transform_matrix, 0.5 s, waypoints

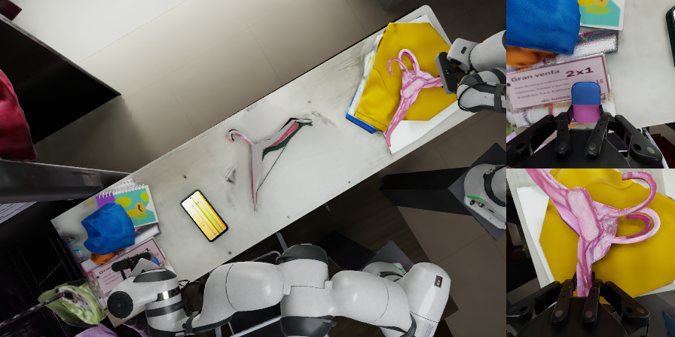R 352 -357 58, 3 7 -100, 90 -44 0, 33. L 524 771 22, 1 -1 -100, -40 -92 0, 56. Camera 514 331 1472, 3 -3 -100, -68 -74 0
right matrix: 0.442 0.896 0.031 0.352 0.893 -0.443 0.074 -0.357 0.080 -0.005 -0.997 0.058; gripper: 0.033
left matrix: 0.916 -0.402 0.005 0.524 -0.402 -0.916 -0.006 0.771 0.007 0.003 -1.000 0.022; gripper: 0.056

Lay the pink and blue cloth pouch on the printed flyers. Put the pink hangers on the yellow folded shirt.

right matrix: 0.444 0.894 0.058 0.368 0.891 -0.447 0.076 -0.363 0.094 0.018 -0.995 0.060; gripper: 0.000
left matrix: 0.913 -0.408 0.000 0.522 -0.408 -0.913 -0.004 0.770 0.002 0.004 -1.000 0.022; gripper: 0.016
